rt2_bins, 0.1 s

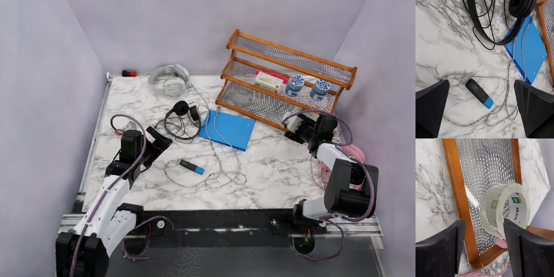R 383 -350 88, 79 25 -55, 60 -47 65, 51. L 268 216 123, 77 -23 -60, 32 -68 66, 89. Camera -167 45 956, 49 -1 -87, -1 -100 1

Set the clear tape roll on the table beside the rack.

0 128 128 128 128 128 128 110 128 128 128 128 128 128 0
